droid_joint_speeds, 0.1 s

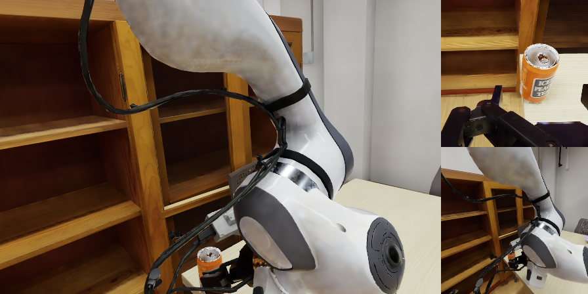R joints -33 24 -14 -135 73 112 19, 430 -176 56, 52 68 -52, 80 -60 2, 87. Camera -12 -337 407, 93 30 -23, 29 -95 -9

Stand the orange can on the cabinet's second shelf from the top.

[0.01, -0.02, 0.00, -0.01, -0.01, 0.00, 0.02, 0.00]
